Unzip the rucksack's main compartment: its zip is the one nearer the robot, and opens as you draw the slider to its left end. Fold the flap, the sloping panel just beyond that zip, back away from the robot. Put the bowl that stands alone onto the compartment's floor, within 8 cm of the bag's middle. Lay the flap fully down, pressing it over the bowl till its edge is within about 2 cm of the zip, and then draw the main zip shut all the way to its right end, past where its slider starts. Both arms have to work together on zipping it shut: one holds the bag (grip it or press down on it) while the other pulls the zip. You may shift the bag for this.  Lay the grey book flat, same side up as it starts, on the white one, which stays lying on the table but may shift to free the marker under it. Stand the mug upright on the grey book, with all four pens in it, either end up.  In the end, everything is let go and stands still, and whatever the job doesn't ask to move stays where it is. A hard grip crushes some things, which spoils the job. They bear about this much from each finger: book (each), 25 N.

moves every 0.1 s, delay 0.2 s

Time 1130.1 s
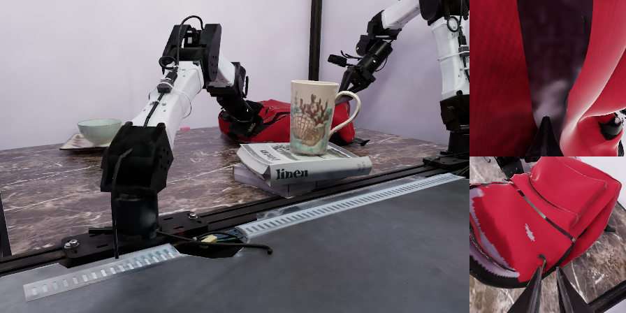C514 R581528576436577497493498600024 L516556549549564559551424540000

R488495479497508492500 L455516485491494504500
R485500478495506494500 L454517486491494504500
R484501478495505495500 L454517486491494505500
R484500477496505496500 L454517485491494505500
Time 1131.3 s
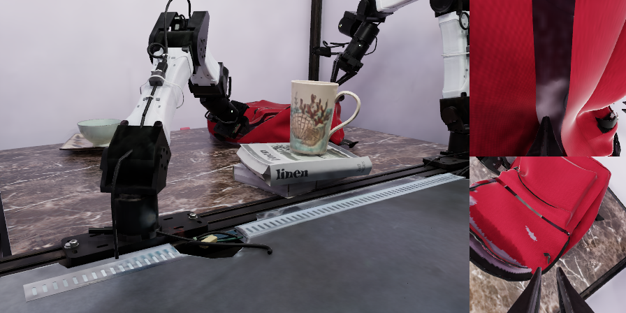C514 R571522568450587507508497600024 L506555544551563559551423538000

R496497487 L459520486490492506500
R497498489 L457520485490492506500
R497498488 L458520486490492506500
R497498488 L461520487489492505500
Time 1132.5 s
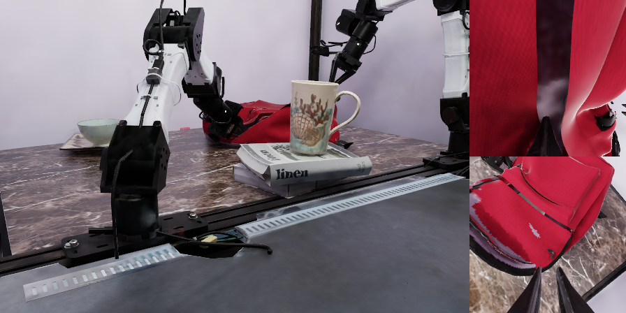C514 R570521565451587506509498600024 L502555543551563559551423538000

L466520488489492506500
L465520488489492506500
L465520488489492505500
L465520488489492505500
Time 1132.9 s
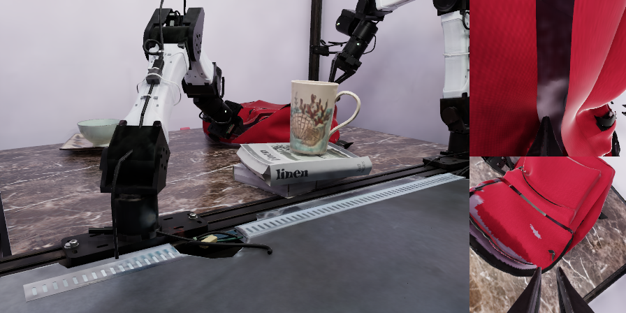C514 R569521564450586505508499600024 L502555543551563559551423538000

R500500500 L500500500500500500500
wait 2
L497503498
L497503498
R510502499500497507491 L498504500
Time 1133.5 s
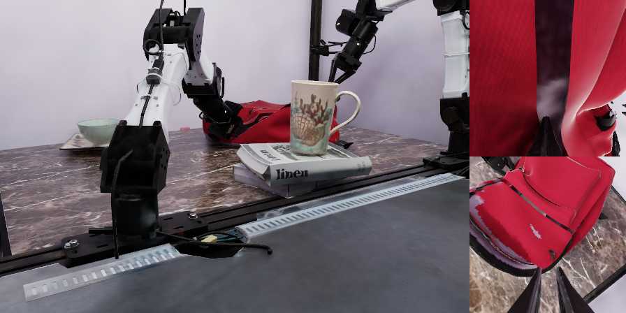C514 R569521564450586505508499600024 L502555543551562559551423537000

R519504498500495514491 L499506501
R528506497501492520485 L500508502
R532499501504491524488 L500509502
R525496501506489526491 L498510501
R520497499507487528500 L497512501498498501500
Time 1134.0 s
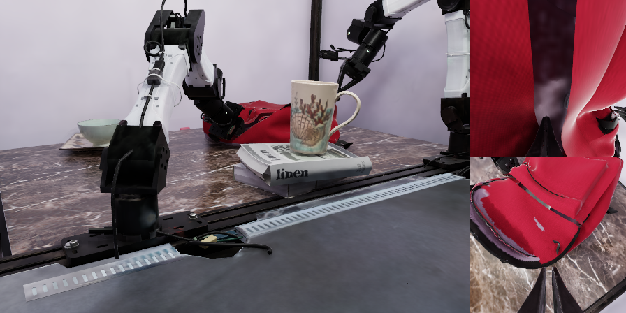C514 R578526563440580500507505600001 L504555544552562559551422536000

R511503496506487527500 L496514500498498501500
R506508495505488526500 L495515500497498501500
R498513495503489523500 L494515499497498501500
R495515496502491520500 L493515498496497502500
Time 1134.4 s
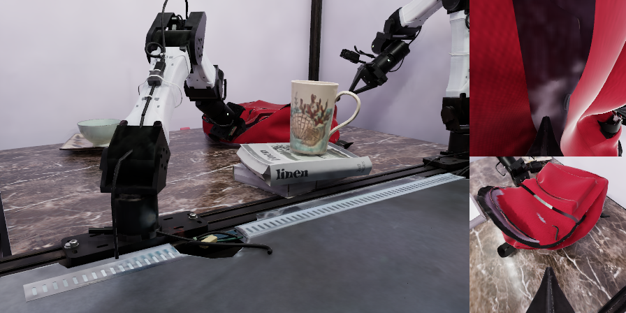C514 R584527562423564498499502600000 L505556544553560560551421535000

R495513497501493517500 L493514497496497502500
R497506499502496512500 L492514497495497502500
R498504501502497510500 L492514497496497502500
R499505500501498509500 L492514497495497502500
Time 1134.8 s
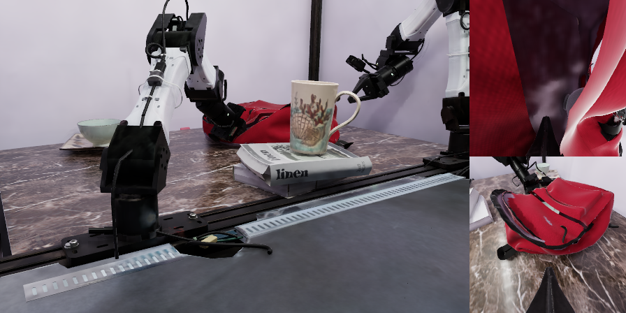C514 R582532561415552491491501600000 L505556545553560560551421534000

R500508499499498509500 L492514497496497502500
R501511498498499509500 L492514497496497502500
R501511499498499509500 L492514497495497502500
R501508499499499508500 L492514497496497502500
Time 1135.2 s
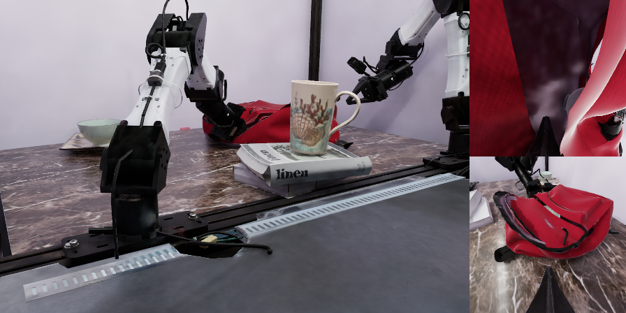C514 R581534561412547490488499599000 L505556545553560560551421534000

R501504500499499506500 L492514497496497502500
R502502500499500505500 L492514497496497502500
R502501500499500504500 L492514497495497502500
R503501500498501503500 L492514497495497502500
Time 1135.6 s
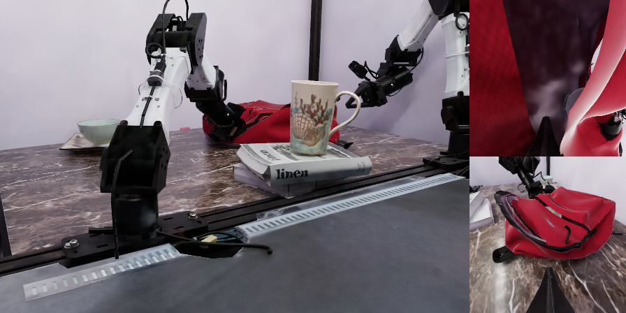C514 R581536560410543489487498599000 L505556545553560560551421534000

R503502500498501502500 L492514497496497502500
R503502499 L492514497495497502500
R501502498 L492514497495497502500
L492514497495497502500
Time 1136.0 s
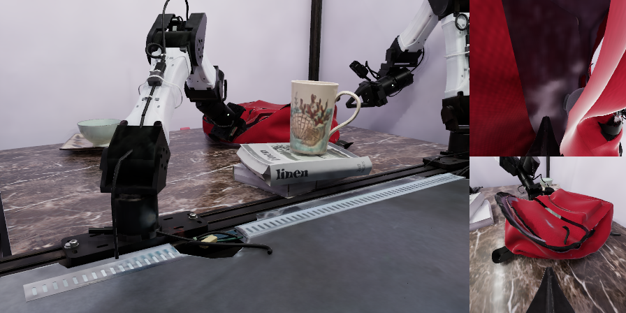C514 R582536561410542490488499599000 L505556545553560560551421534000

L492514497495497502500
L492514497495497502500
L492514497496497502500
L492514497495497502500
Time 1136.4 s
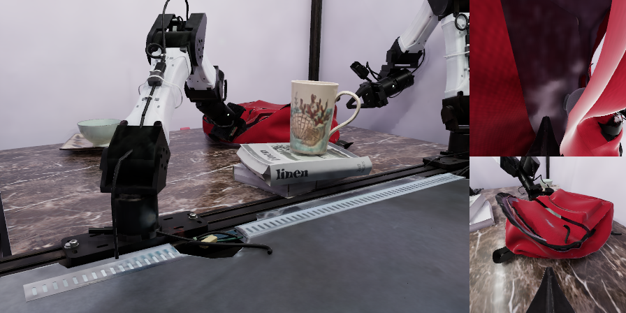C514 R582536560409541489488499599000 L505556545553560560551421534000

L492514496495497502500
R496500500 L492514496495497502500
R492499500 L492514496495497502500
R489498499 L492514496495497502500
R486497499 L492514497495497502500
R483495498 L492514496495497502500
R482493499 L492514497495497502500
R484490501 L492514497495497502500
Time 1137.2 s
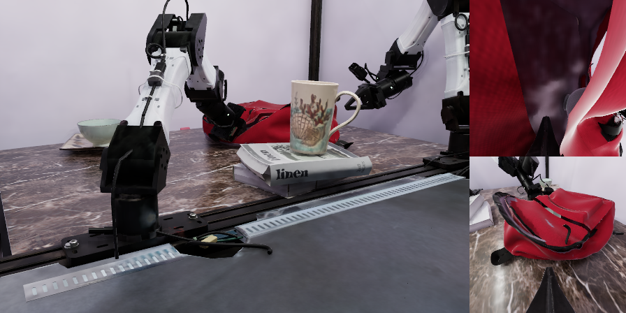C514 R579537560409541489488501599000 L505556545553560560551421534000

R486487502 L492514496495497502500
R489484502 L492514496495497502500
R491483501 L492514496495497502500
R492483501 L492514496495497502500
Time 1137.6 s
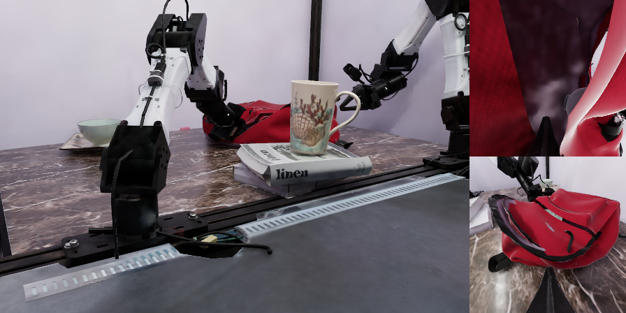C514 R576537560409541489488502599000 L505556545553560560551421534000

R492482501 L492514496495497502500
R492482501503500500500 L492514496495497502500
R492481502504500500500 L492514496495497502500
R493482502504500500500 L492514496495497502500
